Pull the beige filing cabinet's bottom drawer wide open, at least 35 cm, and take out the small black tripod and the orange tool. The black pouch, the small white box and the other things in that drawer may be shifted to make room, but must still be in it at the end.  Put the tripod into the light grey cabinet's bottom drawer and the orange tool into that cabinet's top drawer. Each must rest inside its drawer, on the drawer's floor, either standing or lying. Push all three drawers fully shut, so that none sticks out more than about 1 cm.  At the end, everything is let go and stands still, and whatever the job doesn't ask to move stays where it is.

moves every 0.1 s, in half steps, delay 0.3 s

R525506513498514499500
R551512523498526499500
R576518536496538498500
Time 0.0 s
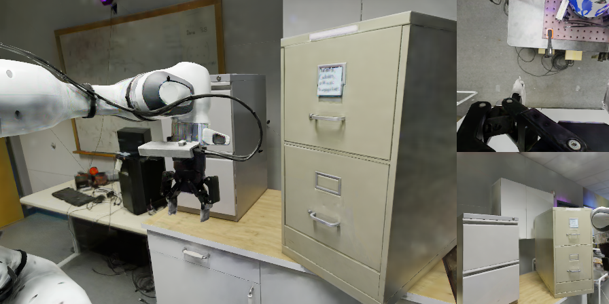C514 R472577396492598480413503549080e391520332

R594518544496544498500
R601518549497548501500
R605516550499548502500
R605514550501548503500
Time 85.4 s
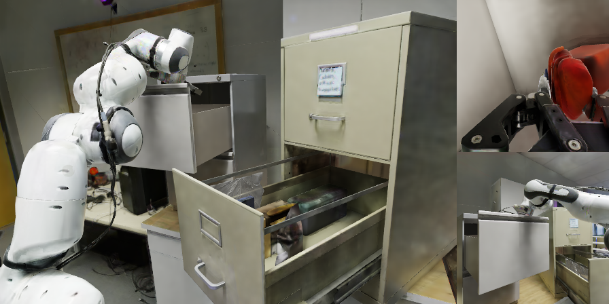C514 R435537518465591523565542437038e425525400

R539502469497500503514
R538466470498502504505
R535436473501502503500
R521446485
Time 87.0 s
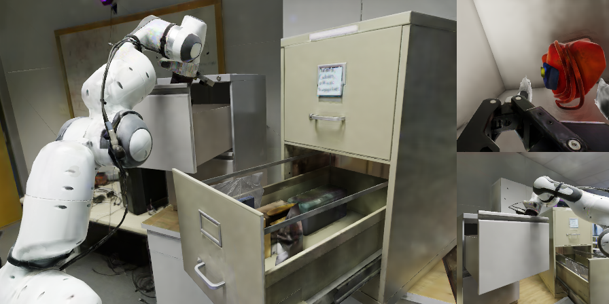C514 R446530512465591524564542436067e430528403

hold
hold
hold
hold
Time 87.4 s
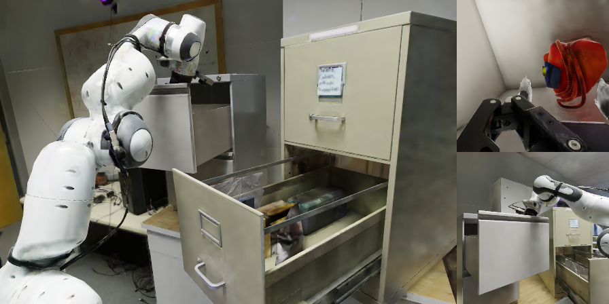C514 R446529511465591524564542436067e430528403

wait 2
R513456505513504495500
R526408511524510488500
R533374525538516481500
R536358534548520479500
R533362529550526480500
R530370512547530481500
R522380472540538486500
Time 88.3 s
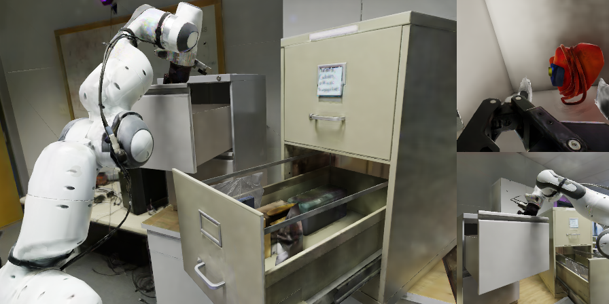C514 R448515513472588538564547439067e429527402

R514390434533544494500
R506416407523544501500
R502442392515542506500
R499462393510540508500
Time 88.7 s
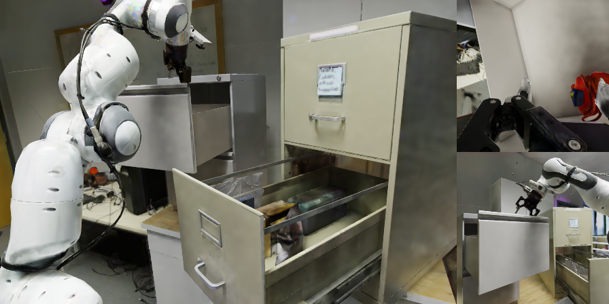C514 R452494515485577562557558442067e424521392

R497482397509540510460
R497494399508540512460
R490520400507540514460
R483540400506538518460
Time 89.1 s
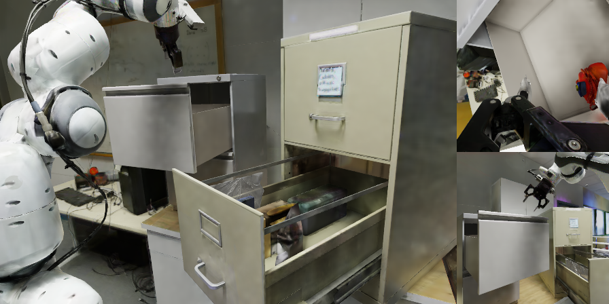C514 R452483502493572569544564437066e416515376

R478552406505536515460
R476572418505532515461
R474586428505530513469
R470598438504528512478
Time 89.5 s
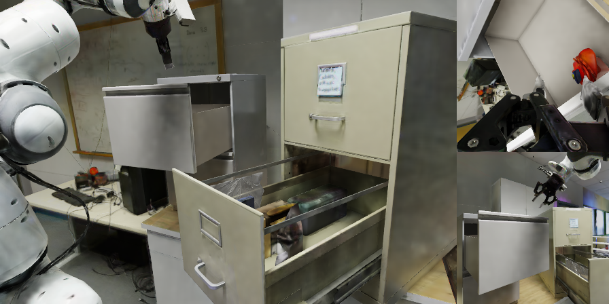C514 R450483488499569572523570433031e407513358

R470608446506528511486
R472610454511526509494
R475610457514526508500
R479612461518524503500
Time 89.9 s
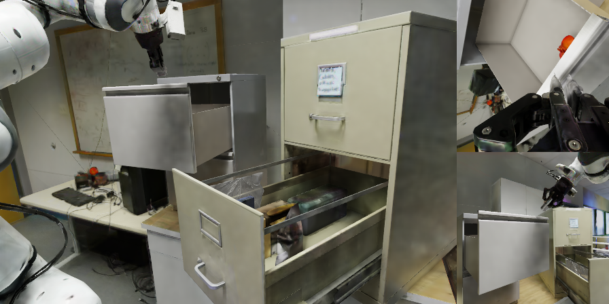C514 R447493479501569573508572431000e398515343

R484614465522524500500
R489614469523524497500
R494616482524524495500
R497614497524522495500
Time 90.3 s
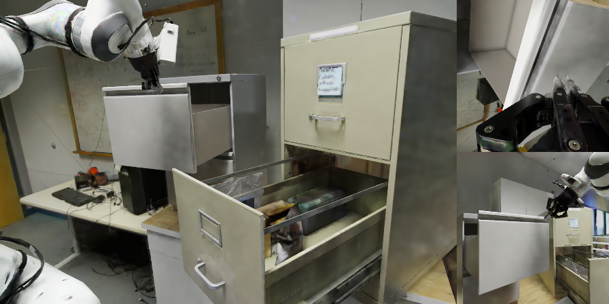C514 R444505475504565576497576435000e391520332

R500608506523522492500
R503588523516518492500
R502568536512514492500
R511538541508508492500
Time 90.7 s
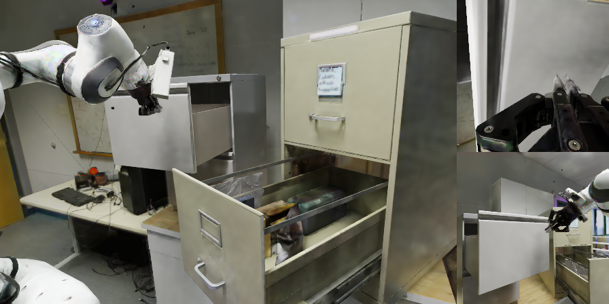C514 R442522475511555583490584446000e383526323

R518518546505506493500
R520504545503504493500
R520498545503502493500
R516492544501500492500
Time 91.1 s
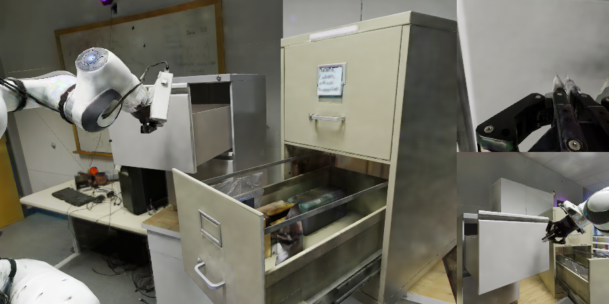C514 R443530479515551585488586450000e382526323

R514490545501500492500
R514488545501500492500
R515488547501500492500e523476538
R522490557501500492500e528472546
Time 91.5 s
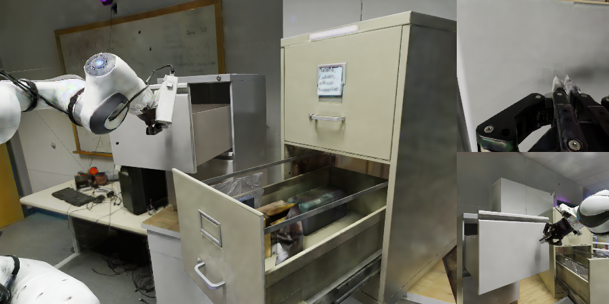C514 R445532483516551584487586450000e384524327

R528490568502500490500
R538490590502500490500
R546488608502500490500
R554488620502498490500
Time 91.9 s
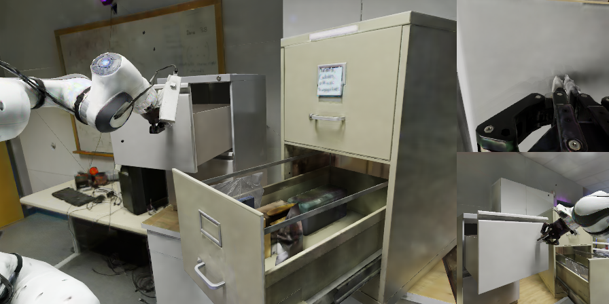C514 R447531487516551584486586450000e387521331

R557488628502498490500
R558488630500498489500
R558488630501498487500
R558488630501498487500
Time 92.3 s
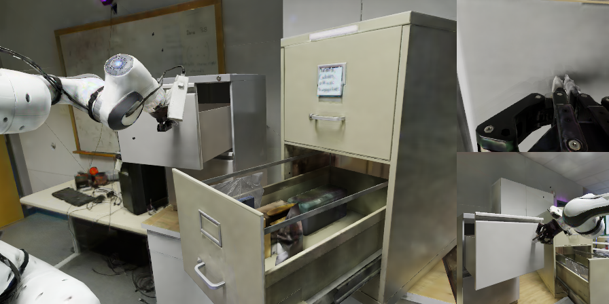C514 R452531498515551584485586451000e392517340

R558488630503498488500
R557488628502500490500
R557488628502500490500
R557488628504500491500
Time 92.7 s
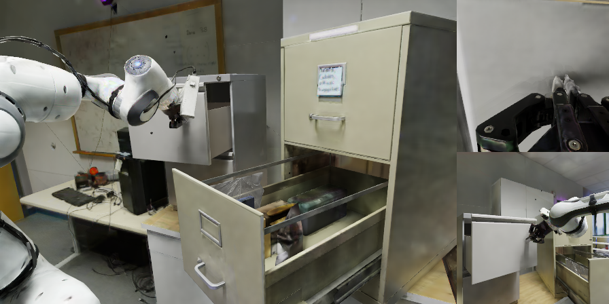C514 R459531512515552584486585450000e400513353

R557488628504500491500
R558488630505500493500
R558486630505500493500
R558486630505500493500
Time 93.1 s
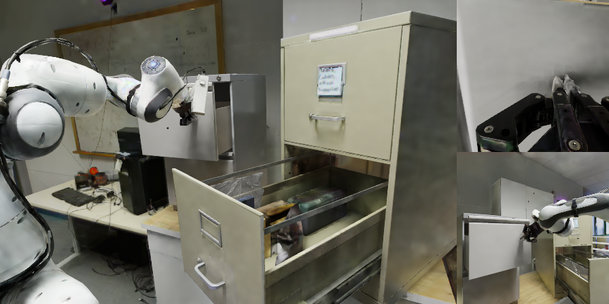C514 R465531523516552584487585449000e407513365

R557486628505500493500
R556486625504500495500
R551486612504500495500
R544486598
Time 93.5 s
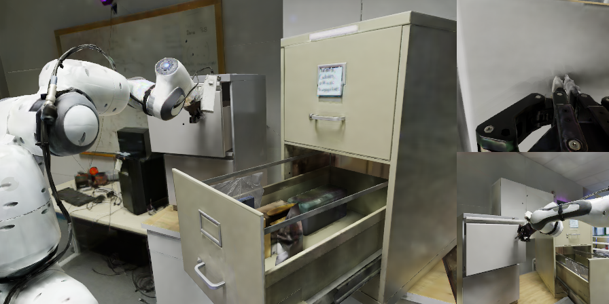C514 R472531539517552584488585449000e416515379

R535486582
R530486569
R524486558
R522486552
